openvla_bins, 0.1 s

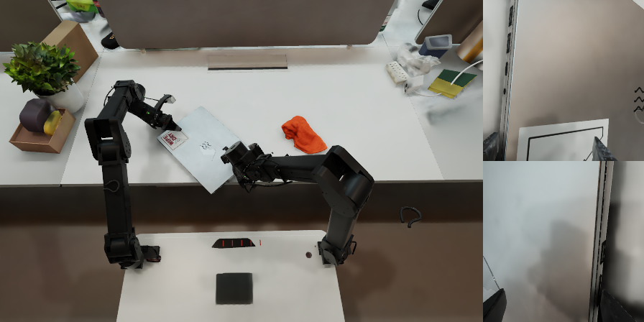R -32 22 940, -34 -3 94, 56 79 23, 62. L -258 -128 1023, 70 37 61, 57 23 -79, 62. Camera 871, 0 -47 -88

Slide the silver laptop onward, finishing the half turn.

129 128 126 128 129 127 179 129 126 124 129 130 126 178
